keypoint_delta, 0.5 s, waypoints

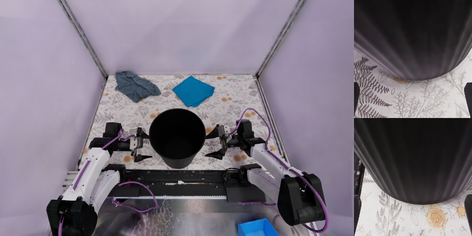R 134 733 261, -99 16 -1, 0 4 100, 89. L -144 723 255, 93 34 10, 5 13 -99, 88. Camera 859, -2 87 50, 100 2 0

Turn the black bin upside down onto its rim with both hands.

R500500500500500500500500500 L507524509507466482514470491
